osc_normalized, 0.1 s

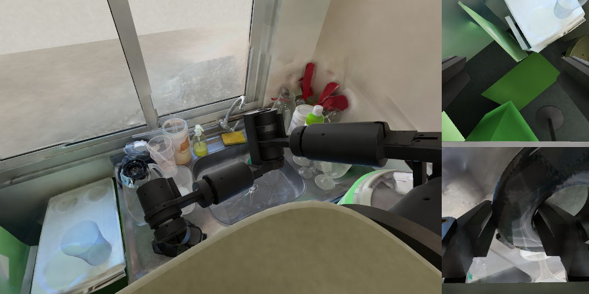R 379 -85 43, 29 -14 -95, 61 79 7, 36. L 458 426 410, 28 -1 -96, -64 -75 -18, 78. Base. Head -32 46. Camera 107 -31 730, 59 -37 -72, -52 -85 1

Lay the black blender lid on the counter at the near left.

[0.020, 0.024, -0.017, 0.000, 0.000, 0.000, 0.61, 0.000, 0.000, 0.000, 0.000, 0.000, 0.000, -1.00, 0.000, 0.000, 0.000, 0.000, 0.000]
